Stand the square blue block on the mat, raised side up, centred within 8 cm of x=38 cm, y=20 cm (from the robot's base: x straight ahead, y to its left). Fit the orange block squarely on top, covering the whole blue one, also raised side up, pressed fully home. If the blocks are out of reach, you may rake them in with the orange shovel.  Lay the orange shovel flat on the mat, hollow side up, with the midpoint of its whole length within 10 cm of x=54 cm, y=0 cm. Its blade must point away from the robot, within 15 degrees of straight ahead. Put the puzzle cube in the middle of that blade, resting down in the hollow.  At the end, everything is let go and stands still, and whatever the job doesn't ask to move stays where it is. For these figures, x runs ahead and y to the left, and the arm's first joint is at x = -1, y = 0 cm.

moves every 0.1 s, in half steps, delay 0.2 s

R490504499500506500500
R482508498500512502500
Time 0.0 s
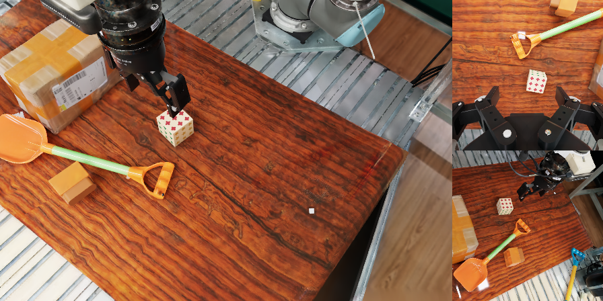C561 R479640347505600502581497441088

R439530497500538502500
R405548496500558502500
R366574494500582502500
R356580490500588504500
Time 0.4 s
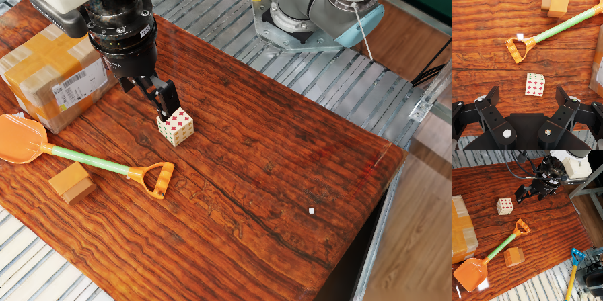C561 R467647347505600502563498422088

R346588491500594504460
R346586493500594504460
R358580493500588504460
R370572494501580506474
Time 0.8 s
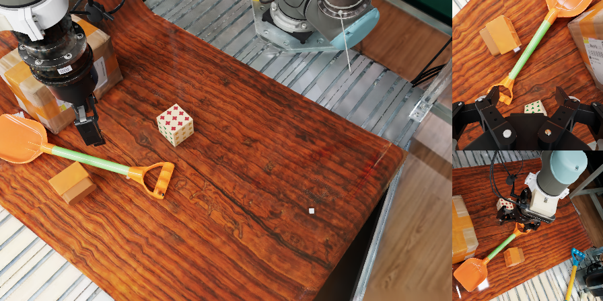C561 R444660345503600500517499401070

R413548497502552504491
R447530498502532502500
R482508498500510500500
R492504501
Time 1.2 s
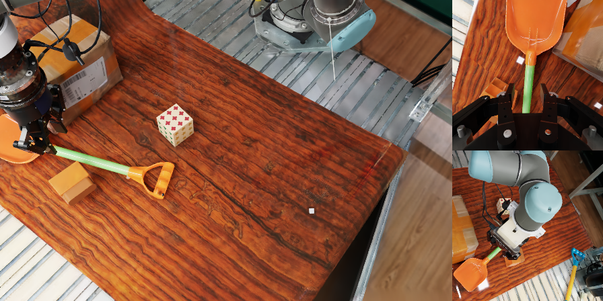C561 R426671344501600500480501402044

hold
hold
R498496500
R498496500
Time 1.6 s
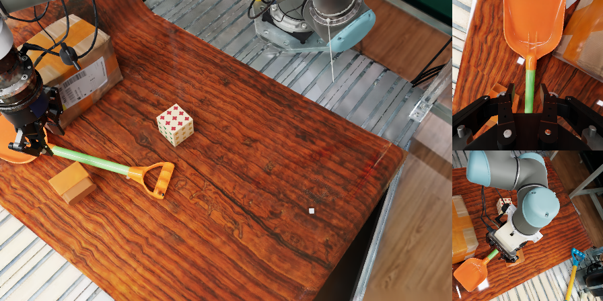C561 R425671344501600500478500403044

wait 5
R502504500500504500500
R504510501500508500500
R504536501500508500500
R502556502
R502572500
R502574502
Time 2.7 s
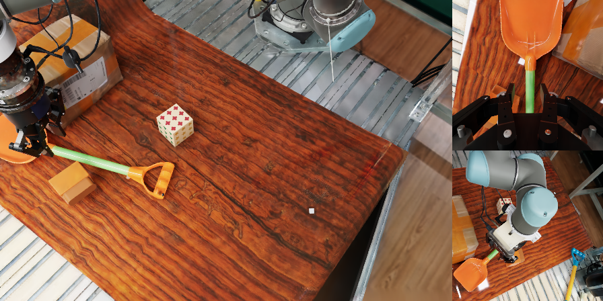C561 R425676344500600499474499403044

R502556502
R502536502
R502516502502500500460
R502512502502500500460
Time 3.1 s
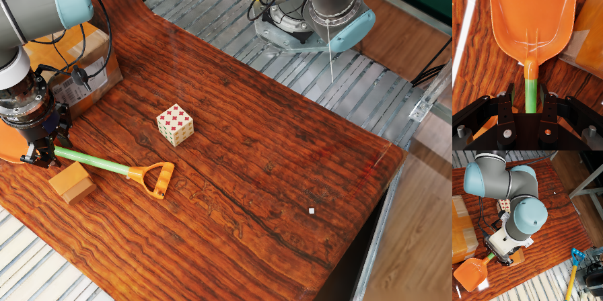C561 R425685344500600499474499403044

R502506502502500500460
R502506500500500500474
R504504500500500500481
R504504500500500500482
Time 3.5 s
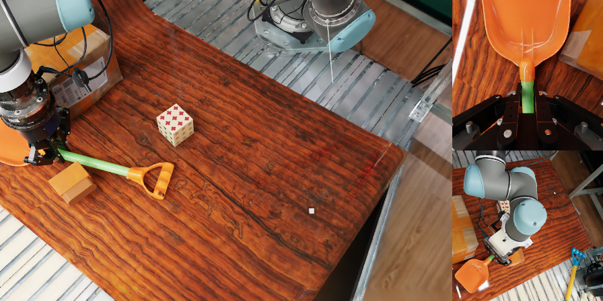C561 R425686345500600500474500403019

R504504500502500498481
R504504500
R504504500
R502504500
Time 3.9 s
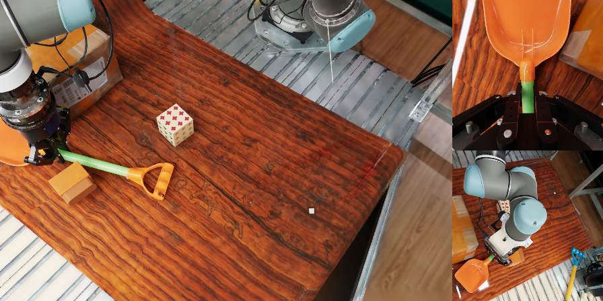C561 R425686345500600500474500403019

R502504500
R502504500
R502498500
R502490500
R502456500
R502424500
R500388498
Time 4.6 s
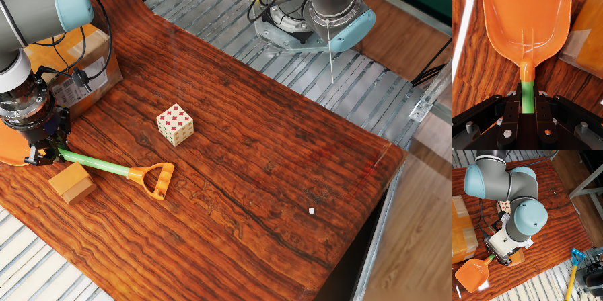C561 R426684345501600501474501403019

R502380500
R504372498498498500490
R508374499498496500490
R539382493500478500490
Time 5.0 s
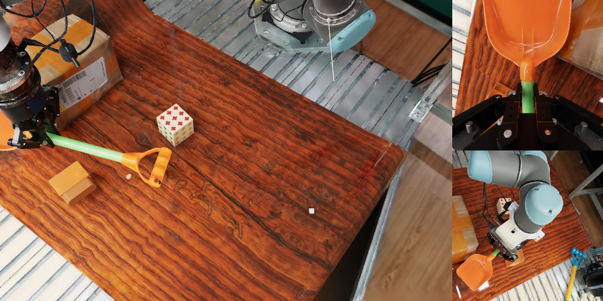C561 R426661345501600500474500403019

R569394491500462500490
R615442484500438500490
R635482481500426500490
R652538477500418500490
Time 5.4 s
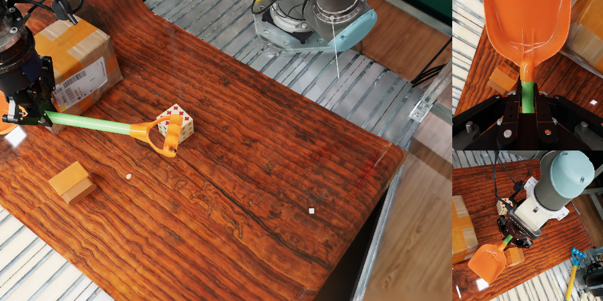C561 R436645343501600500494500400019

R650560477500418502490
R649582479500418500490
R651584479500418500490
R631588482500428500490
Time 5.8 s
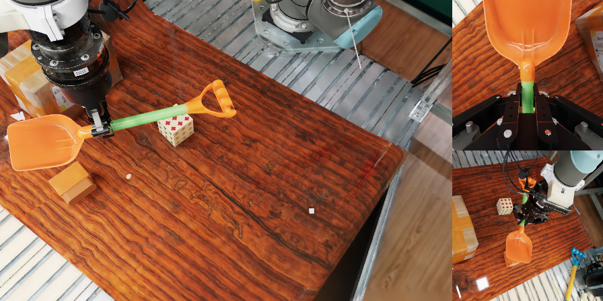C561 R464654339500600500545500411019

R615588482500438500490
R567588490500462500490
R536586496500480500490
R508580499
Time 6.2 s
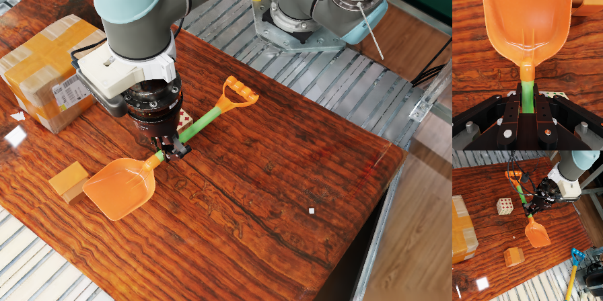C561 R485671336500600501576500436019

R506576499
R502550500
R502532500
R500510500
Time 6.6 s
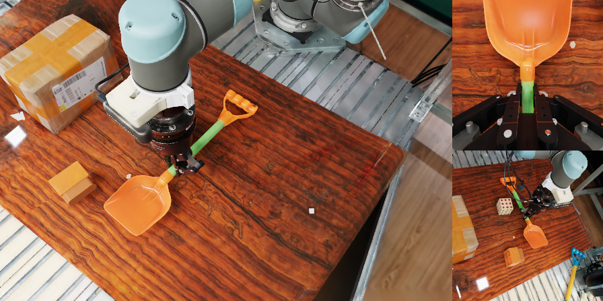C561 R486684336500600500578500437019

R502506500
hold
hold
R500504500
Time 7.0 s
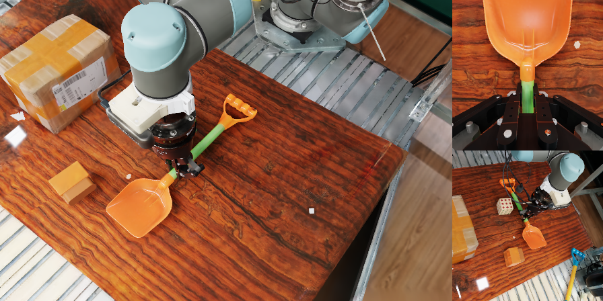C561 R486685336500600500578500437019

R502508500
R502506500
R500504502
R500500502500500500524
R500500502500500500524
R500500502500500500524
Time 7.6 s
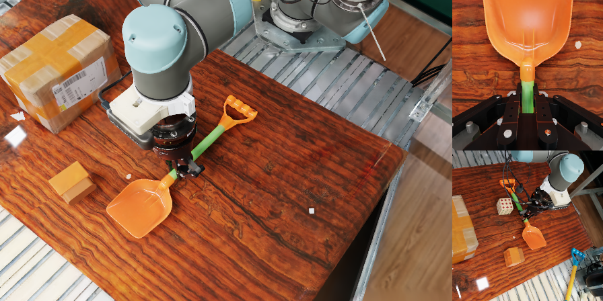C561 R486686336500600500578500437018

R500500500500500500514
hold
hold
hold
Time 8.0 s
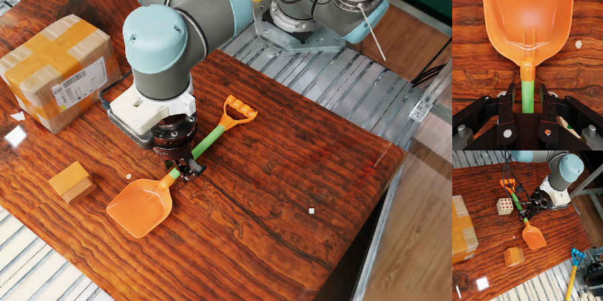C561 R486686336500600500578500437042

R498490500500500500540
R498480500500500500540
R489442495498500500540
R483414490498500502531
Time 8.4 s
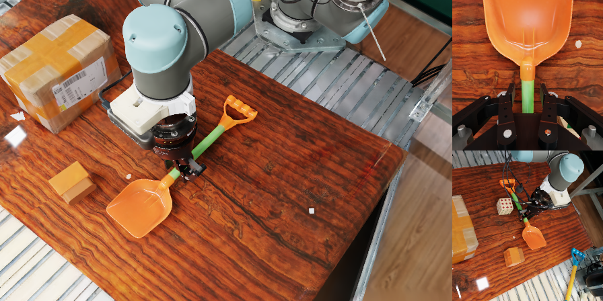C561 R486684336500600500578500437057

R442406471491500507518
R410422455487500512505
R372456439482500514500
R363482432480500515500
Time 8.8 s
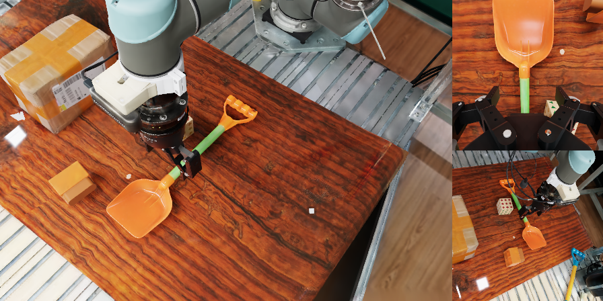C561 R477670332496600496578500437088

R354500429478500517500
R354500427478502517500
R354500427480502517500
R354502427480502517500
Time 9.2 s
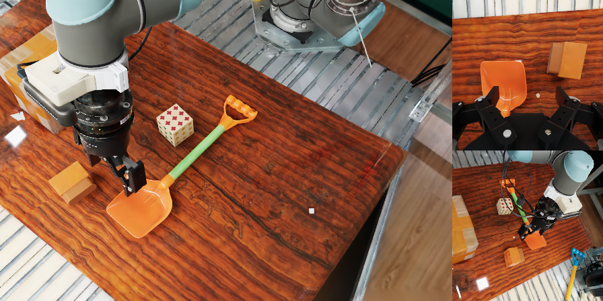C561 R452667319486597483577500437088

R356502429478500519500
R354502429478500519500
R354502429478500517500
R354500427480502517500
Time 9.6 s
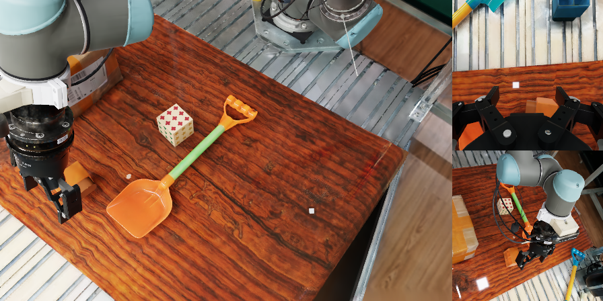C561 R425667306475592470577500436088

R356502429480502517500
R356502429480500517500
R365520434480500517500
R373536437482500516500
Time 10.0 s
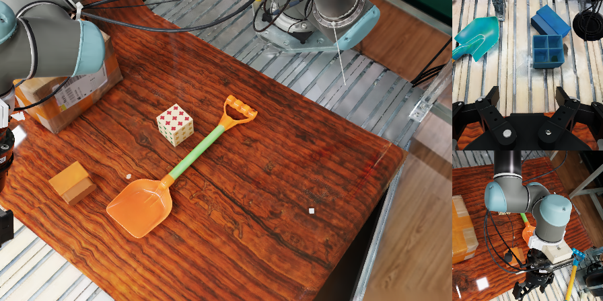C561 R399667293465584459576500436088

R414540458487502510500
R448530474493500505500
R485518492
R494510497
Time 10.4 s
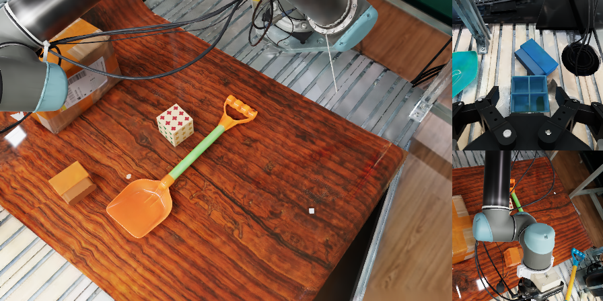C561 R381672285459577451576500435088

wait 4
R500508500
R502516500
R502536500
R502552500
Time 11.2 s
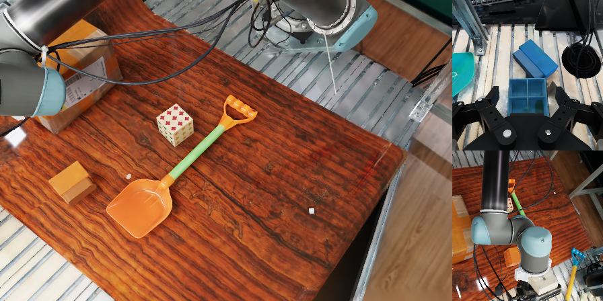C561 R381674284459577451576500436088

R502548500
R502534500
R502516500500502500460
R500510500500502500460
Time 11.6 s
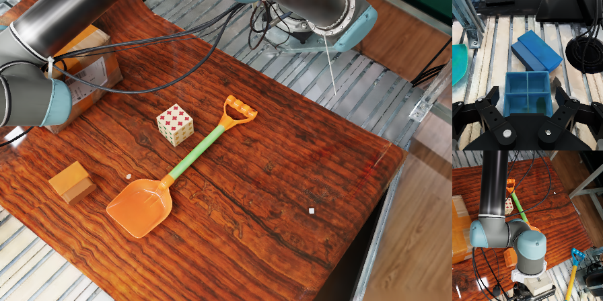C561 R381681285459577451576500436088

R502504500500500500460
R502502498500500500460
R502502498500500500460
R502502500500500500460
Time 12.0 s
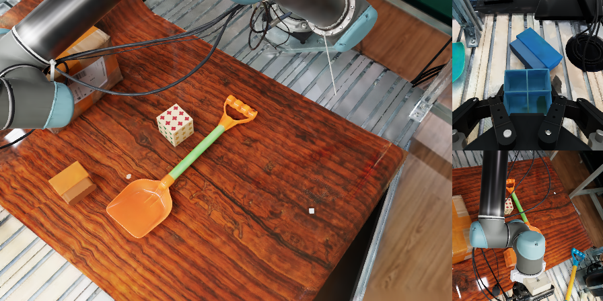C561 R381682285458577451576500435065

R502502498500500500460
hold
hold
hold
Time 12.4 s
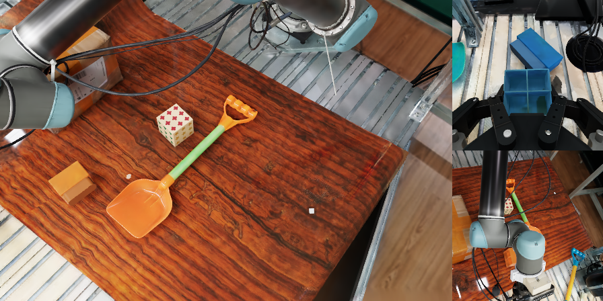C561 R381682285458576451576500435065

hold
R510496503504500498490
R519488506505500495490
R559452521513504488490
R591416531518508484490
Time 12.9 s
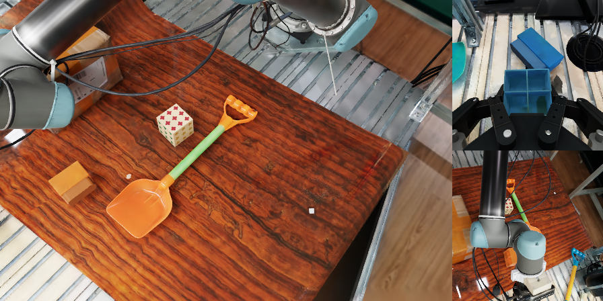C561 R383682285460578452576500435065

R626386543525512477490
R637382547529514474490
R643398549529514472490
R643422549527514472490
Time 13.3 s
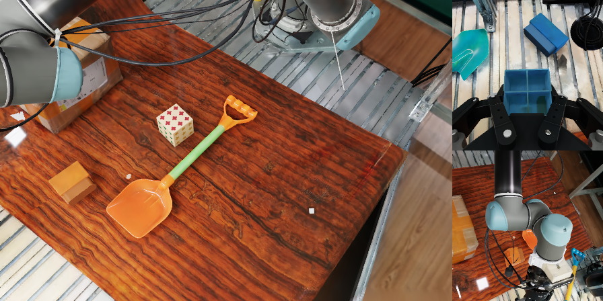C561 R403666292469589467572500430065

R643460549527512472490
R643478551527512472490
R645492550527512470490
R645492550524514469490
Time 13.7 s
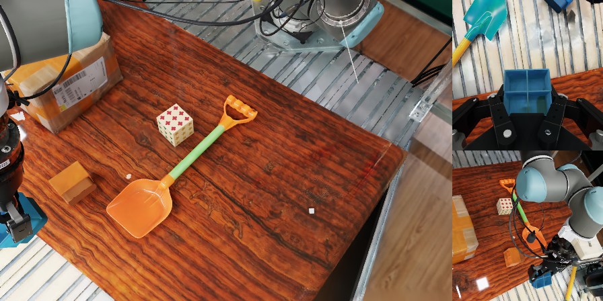C561 R429657301484598486566500425065

R645492548524514469490
R645492546524514469490
R645492546524514467490
R645492546522514467490
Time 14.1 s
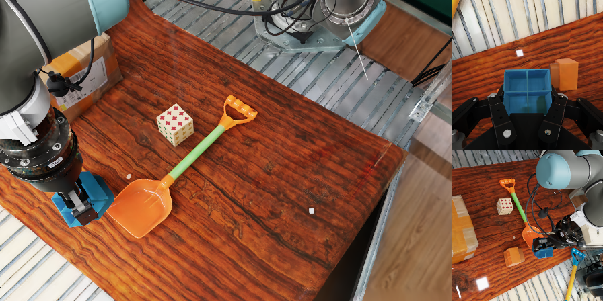C561 R456657310504600503559500420065

R645494548522512467490
R645494548522512467490
R645506548520512465490
R647518548520514465490
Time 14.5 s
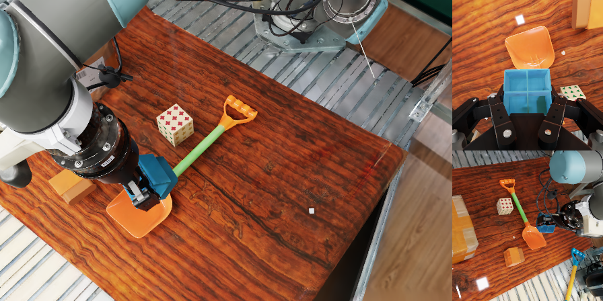C561 R483657319526595517553500415065

R647544548520514465490
R647562546520514465490
R647578548518514464490
R647580546516514464490
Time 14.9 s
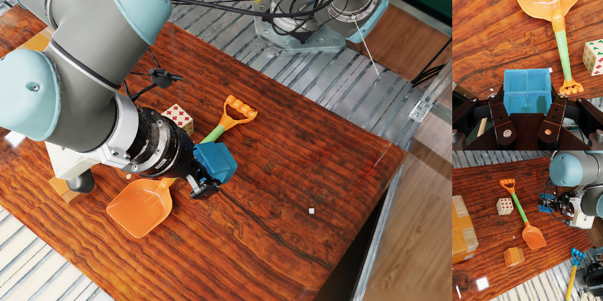C561 R509664328548584525545501411065

R634576544514512466490
R622570537512510468490
R580546524509506479490
R548528514506504487490
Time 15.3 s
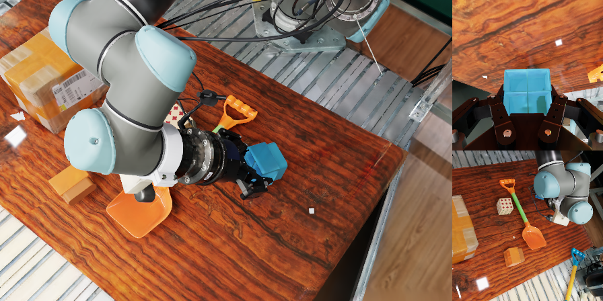C561 R537679337569567528538500407065

R515510504
R506504503
hold
hold
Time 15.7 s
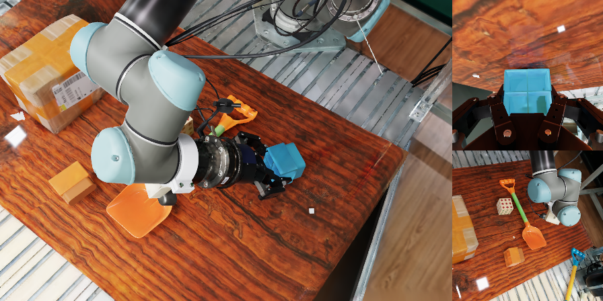C561 R541681338571564529537500407065

hold
R500502500
R500504500500500498490
R500504500
R500504500
R500504500
R500504498
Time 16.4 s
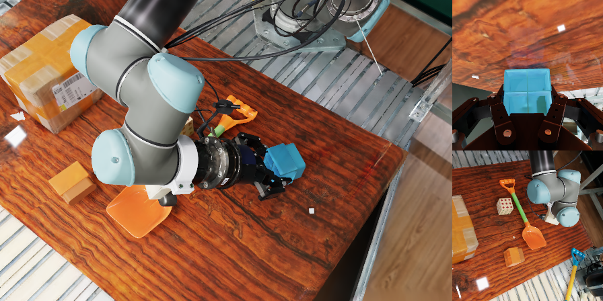C561 R541682338572563529537500407065

R500506500
R498506498
R498506498
R498506500
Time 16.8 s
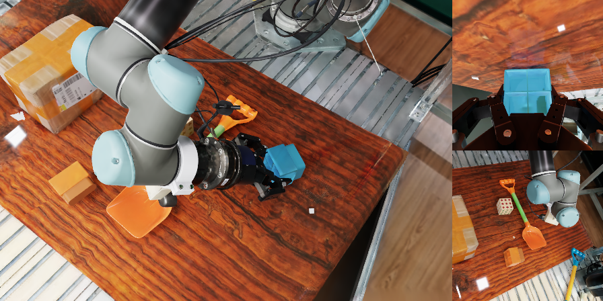C561 R541683338572563529537500407065

R498504498
R500506500
R500506500
R500500500
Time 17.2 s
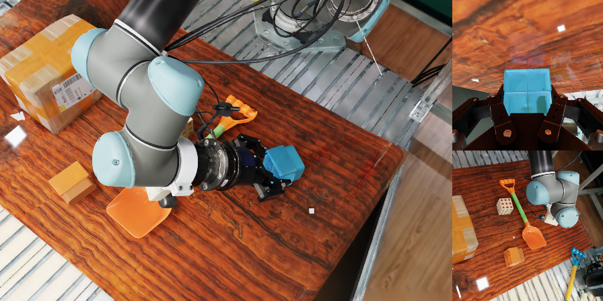C561 R541684338572563529537500407065

R500500500
R500498500
hold
R500498498500500500523
R500498500500500500523
